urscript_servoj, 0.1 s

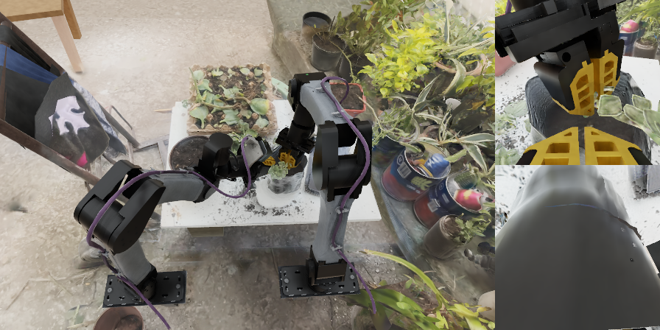R joints 3 119 98 -92 -13 39, 306 -172 111, -38 20 -90, -60 -80 7, 3. L joints -38 102 44 36 35 13, 300 -119 132, 26 -92 -30, -96 -27 0, 0. Camera -106 -27 850, 49 -3 -87, -5 -100 1
servoj([0.0593, 2.0692, 1.7179, -1.6027, -0.2303, 0.6792]) # right
rq_move(245) # right
servoj([-0.6585, 1.7739, 0.7681, 0.6343, 0.6056, 0.2183]) # left
rq_move(255) # left

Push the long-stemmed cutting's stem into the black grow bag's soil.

servoj([0.0598, 2.0731, 1.7232, -1.6082, -0.2333, 0.6776]) # right
rq_move(250) # right
